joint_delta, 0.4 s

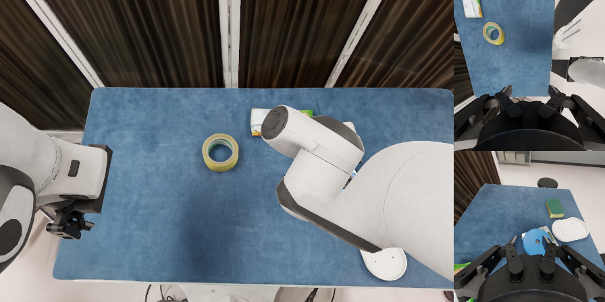R joints 8 14 1 -135 -54 125 92, 471 -302 115, -1 -67 -74, -100 -5 6, 55. L joints -1 -40 0 -153 0 112 44, 331 243 316, 0 0 -100, -100 1 0, 85. Camera 224 -13 849, 36 3 -93, 3 -100 -2

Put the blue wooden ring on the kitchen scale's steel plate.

done
